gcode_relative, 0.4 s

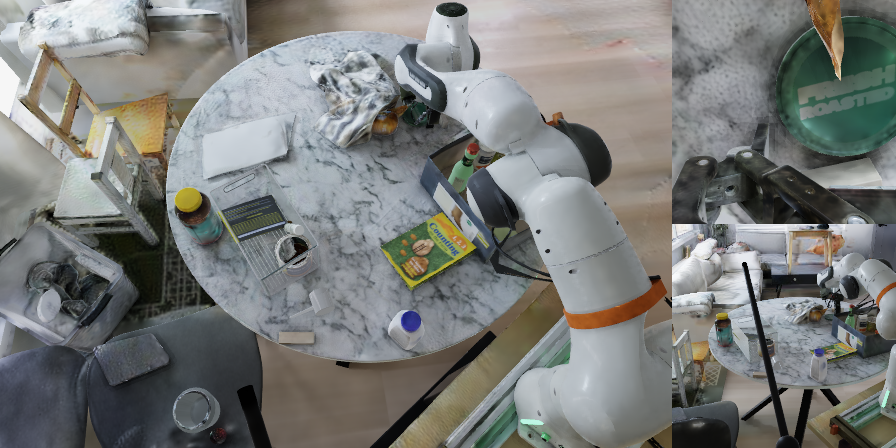R 696 -366 4, -2 -2 -100, 77 -63 0, 88. Camera 220 382 971, 35 -29 -89, -64 -76 0

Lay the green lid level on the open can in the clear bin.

G91 G1 X2.2 Y2.5 Z-0.6 A0.0 B0.0 C0.1 S88.2
